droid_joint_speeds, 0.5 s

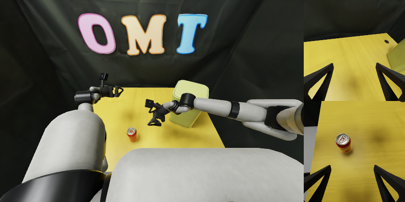R joints -40 42 -67 -117 25 33 -27, 395 67 205, 2 68 -73, 100 -5 -1, 88. L joints 7 19 27 -126 10 58 -49, 577 293 277, 78 -43 -44, -37 -90 22, 88. Torso joints 706. Base. Camera 64 58 692, 70 0 -72, 0 -100 1

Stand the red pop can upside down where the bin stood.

[0.09, -0.24, -0.08, 0.26, -0.25, -0.17, -0.14, 0.00, 0.00, 0.00, 0.00, 0.00, 0.00, 0.00, 0.00, 0.01, 0.000, 0.000, 0.000, 0.000]
